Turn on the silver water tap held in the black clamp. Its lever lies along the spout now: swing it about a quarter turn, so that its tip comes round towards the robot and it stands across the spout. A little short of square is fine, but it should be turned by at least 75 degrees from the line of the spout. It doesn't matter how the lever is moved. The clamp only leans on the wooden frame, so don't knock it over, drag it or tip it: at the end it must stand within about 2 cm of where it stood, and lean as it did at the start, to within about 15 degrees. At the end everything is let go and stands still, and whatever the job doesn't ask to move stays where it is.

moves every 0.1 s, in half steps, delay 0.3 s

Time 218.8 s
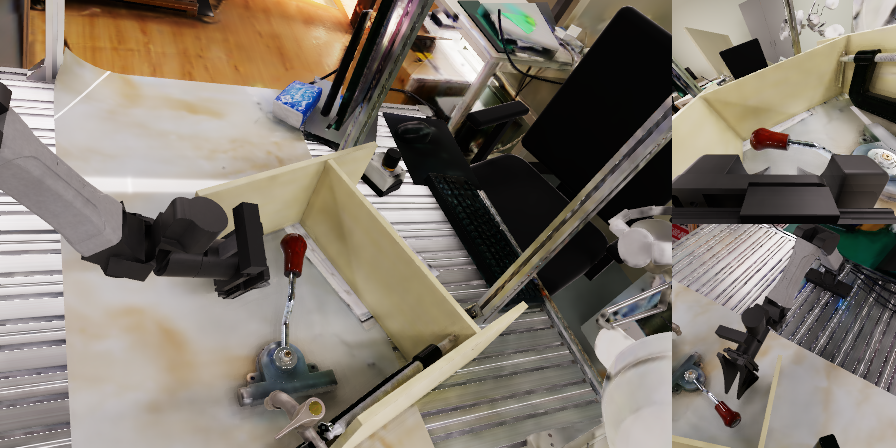C544 R534681392588527538528535410039

R491468485551528518500
R491468485552530516500
R492466484552530516500
R492464484550530514500
R495462484551532511500
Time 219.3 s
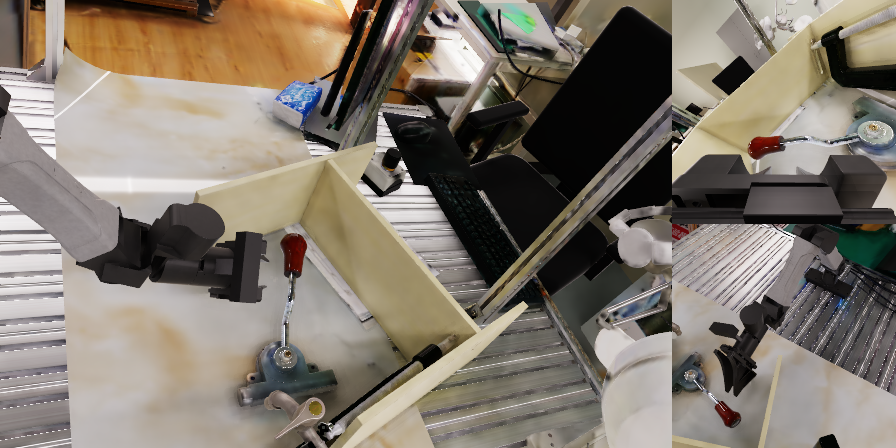C544 R534681391590528532509561421037

R498462485550532509500
R499462487550534509500
R501462490551534507500
R502466492551534507500
R503472493551534507500
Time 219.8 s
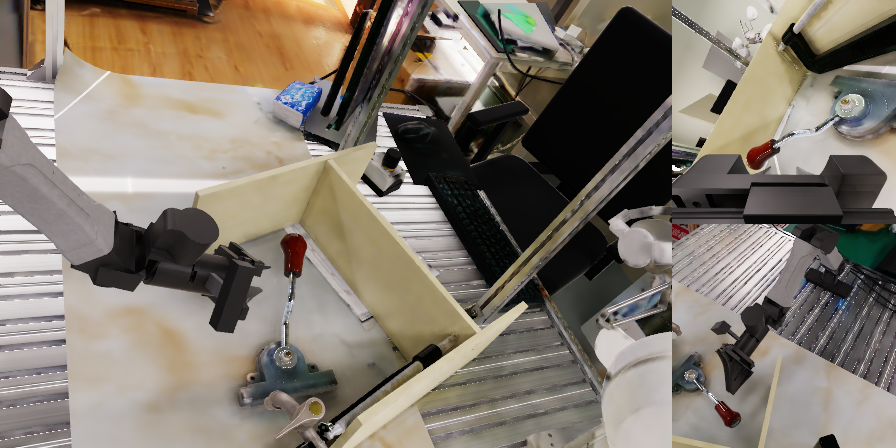C544 R534681389593530523489580441037

R506478499551532507500
R507484503550530505500
R509490506548528506500
R508498505538524505500
R511504503536522506500
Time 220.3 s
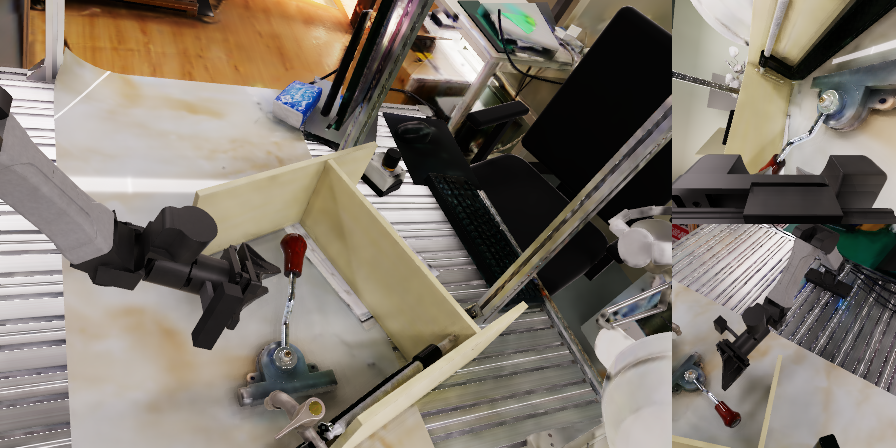C544 R537677387595528511476592469037

R513508502536522506500
R509506504528518504500
R503506505519512505500
R497506507510506505500
R496506505507502503500
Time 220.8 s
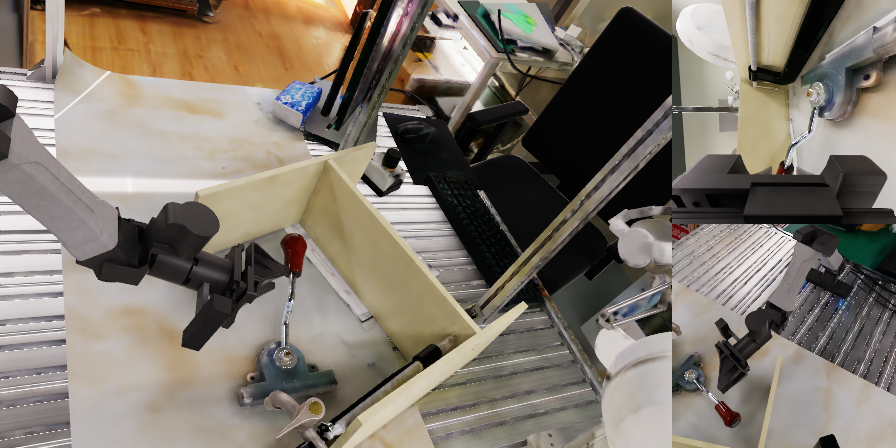C544 R540675387596528503473596493037

R496508505
R496510505
R496510505
R496510505
R495510503
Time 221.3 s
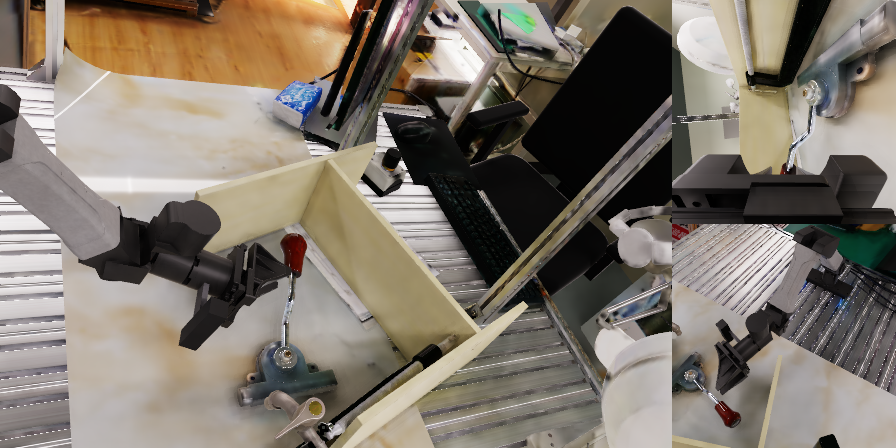C544 R541675387596528501472596500037

R497510502
R497510499
R496510498
R497508499
R497508499
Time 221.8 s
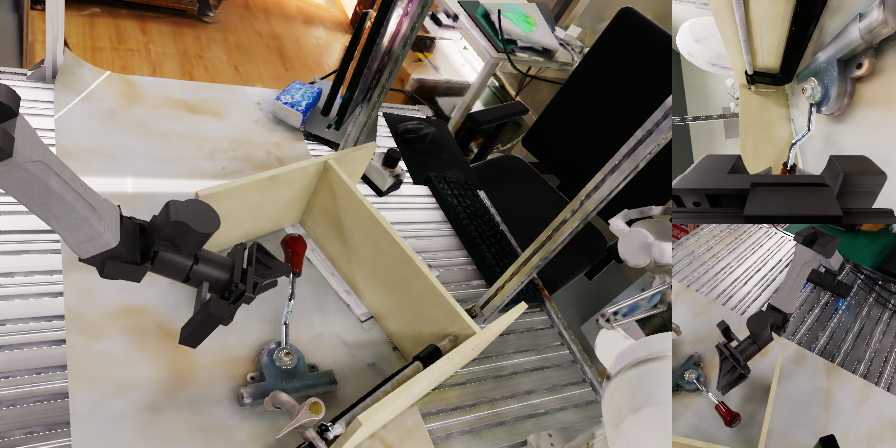C544 R541675388596528502472596501037

R497506499
R497504499
R497504499
R497504499
hold
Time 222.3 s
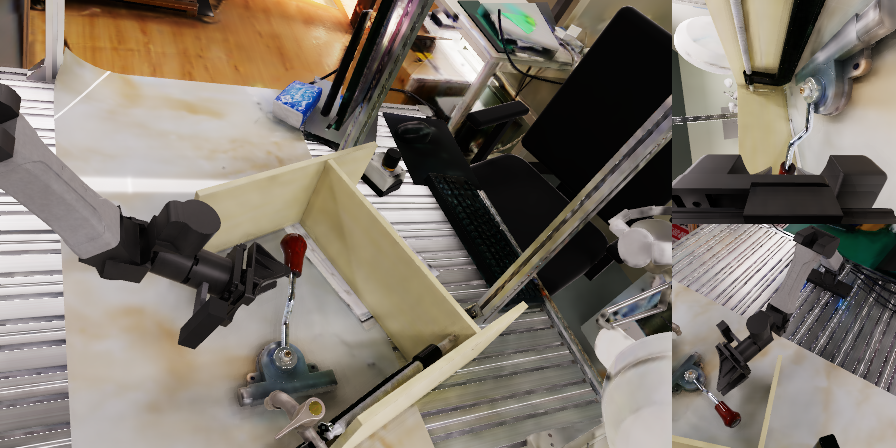C544 R540675388596528502472596500037

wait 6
R513504502503502501500
R524510502505502501500
R537514503509502499500
R544510504512504500500
R542500503512504497500
